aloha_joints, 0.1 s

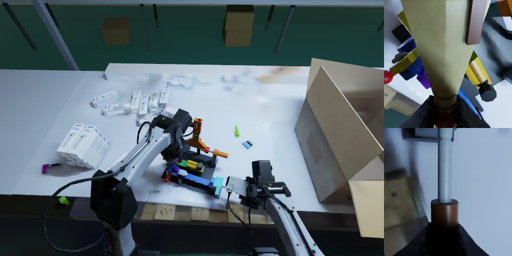R joints 2 67 41 -45 -8 -71, 245 -197 90, 33 15 -93, 92 -29 28, 20. L joints -25 107 101 -76 0 -65, 347 70 170, 13 -6 -99, 63 -77 12, 20. Camera -53 -8 872, 62 3 -78, 4 -100 -1
[-0.442, 1.868, 1.762, -1.320, -0.004, -1.134, 0.22, 0.041, 1.169, 0.724, -0.778, -0.138, -1.242, 0.21]

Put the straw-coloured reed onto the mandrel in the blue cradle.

[-0.450, 1.852, 1.785, -1.294, 0.029, -1.148, 0.00, 0.041, 1.169, 0.724, -0.778, -0.138, -1.242, 0.00]
